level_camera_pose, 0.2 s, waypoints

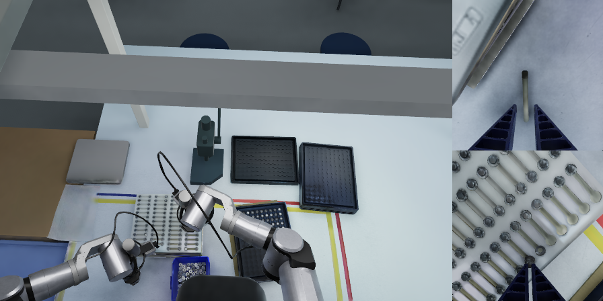R -85 1201 331, -16 97 16, 70 -1 71, 6. L -315 1258 162, 0 100 0, 60 0 -80, 21. Camera 1280, 1 89 46, 100 -2 0
R479800333484597516570499571006 L421815291500600500560500420021

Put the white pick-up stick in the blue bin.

R479802333484597516570499571000 L421816290500600500560500420022
